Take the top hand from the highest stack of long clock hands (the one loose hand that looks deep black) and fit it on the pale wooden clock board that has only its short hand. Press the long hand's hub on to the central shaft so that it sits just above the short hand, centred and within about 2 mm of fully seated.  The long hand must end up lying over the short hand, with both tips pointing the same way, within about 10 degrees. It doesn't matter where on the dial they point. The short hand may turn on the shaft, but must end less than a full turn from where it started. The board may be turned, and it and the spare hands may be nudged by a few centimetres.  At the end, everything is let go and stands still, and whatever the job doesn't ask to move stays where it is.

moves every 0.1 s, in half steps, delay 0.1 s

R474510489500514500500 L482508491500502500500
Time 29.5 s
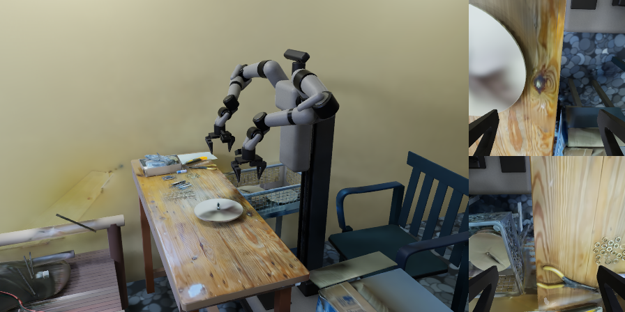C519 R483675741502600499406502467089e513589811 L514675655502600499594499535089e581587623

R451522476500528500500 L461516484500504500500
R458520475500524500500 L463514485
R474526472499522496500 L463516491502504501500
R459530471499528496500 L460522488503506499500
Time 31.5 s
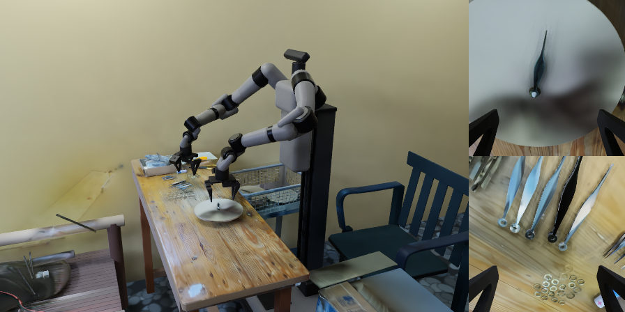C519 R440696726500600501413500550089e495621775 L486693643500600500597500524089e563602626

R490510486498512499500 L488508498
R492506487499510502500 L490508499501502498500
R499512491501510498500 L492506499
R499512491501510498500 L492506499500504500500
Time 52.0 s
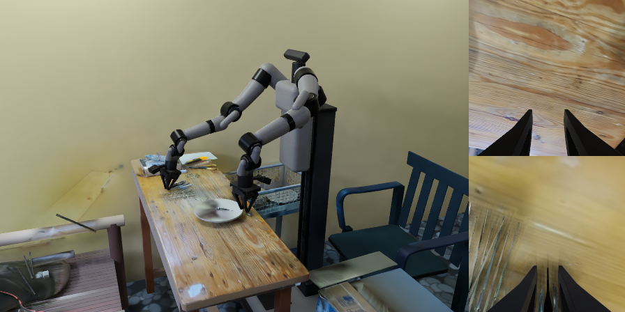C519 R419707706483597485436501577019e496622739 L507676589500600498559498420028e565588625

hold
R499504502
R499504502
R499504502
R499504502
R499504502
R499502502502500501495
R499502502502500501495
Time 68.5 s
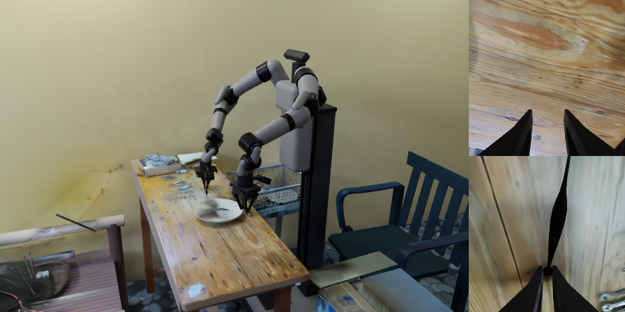C519 R466708708499600500403499475008e494609771 L507676589500600498559498420028e565588625

hold
R500492500
R500484500
R498450499
R494418504
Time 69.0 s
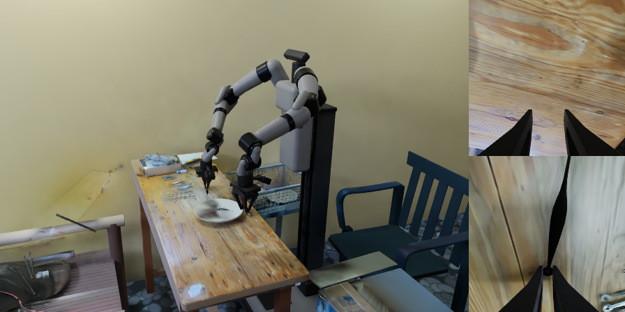C519 R467706708500600499403500475008e494608772 L507676589500600498559498420028e565588625

R490438503
R490476505
R498498506
R501500504
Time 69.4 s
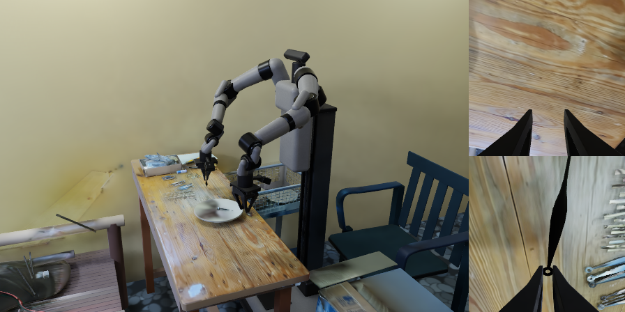C519 R466697707499600499403498474008e494602774 L507676589500600498559498420028e565588625

hold
hold
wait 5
R506488472500488500500
R511478445500474500500
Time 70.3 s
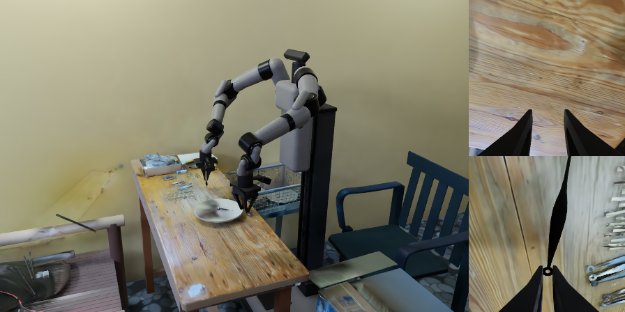C519 R466697708500600500403500474008e493602773 L507676589500600498559498420028e565588625

R510476436497472501500
R506478428497472503500
R508486431499470504500
R511488434499472504500
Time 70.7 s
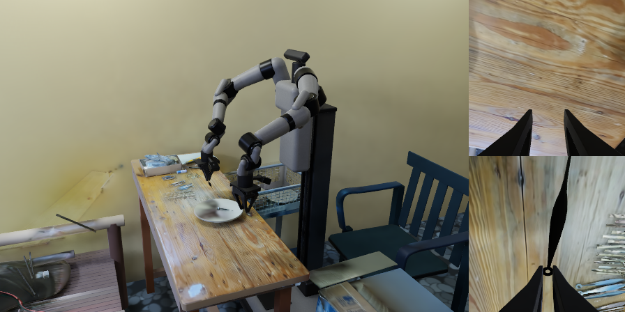C519 R469694697501600500409501459008e493600766 L507676589500600498559498420028e565588625

R512486430499472504500
R510490429499468502500
R512492434499472502500
R514492431499472504500
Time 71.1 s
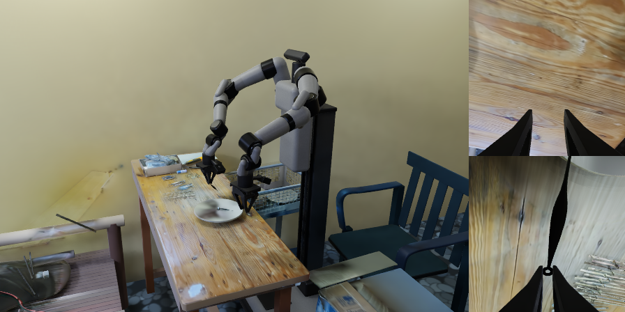C519 R472692685502600500418501443008e493599757 L507676589500600498559498420028e565588625

R515494427499468502500
R512494434499472502500
R513494433499472504500
R513496428499470504500
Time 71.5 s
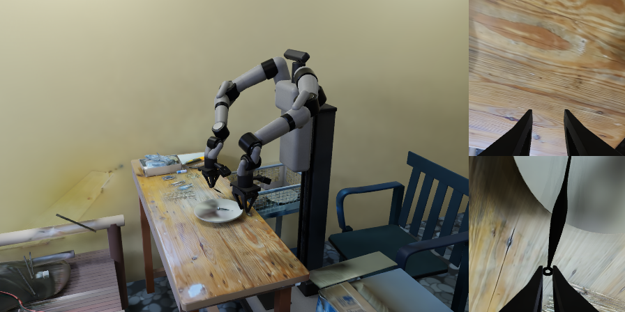C519 R475691673501600500429501429008e494599748 L507676589500600498559498420028e565588625

R517498434499472502500
R520498431497472501500
R520502426498470499500
R518500432498472499500
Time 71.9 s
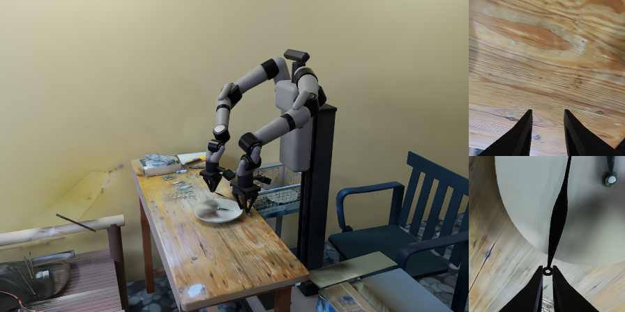C519 R477692661500600501444501417008e497600739 L507676589500600498559498420028e565588625

R520500437497476501500
R517504445497478501500
R515504450498482499500
R513502458498484499500
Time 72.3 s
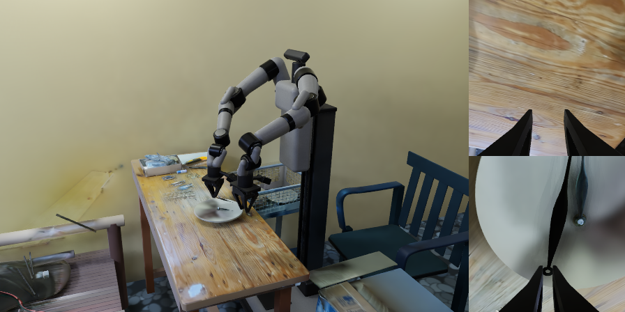C519 R479693651500600501457501410008e501603730 L507676589500600498559498420028e565588625

R512502466498486499500
R511500474498490499500
R508500477497488501500
R507502479499486502500
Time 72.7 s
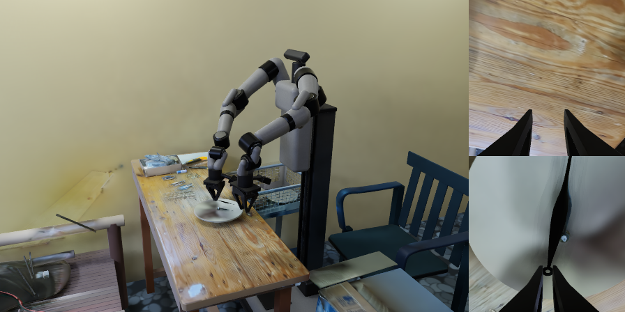C519 R480693646500600501464501407008e504604725 L507676589500600498559498420028e565588625

R507502481500486500500
R509500482498486499500
R507500481498486499500
R507502481497488501500
